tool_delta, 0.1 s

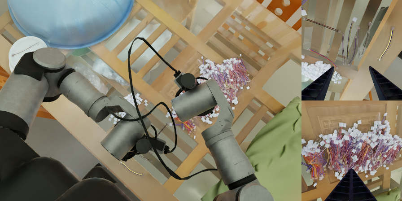R 184 912 215, 17 95 26, 72 -31 62, 2. L -66 934 78, 1 100 0, -33 0 -94, 80. Camera 996, 0 97 23, 100 0 0

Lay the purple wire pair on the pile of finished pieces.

R503510505498500499498 L525522508500499507499
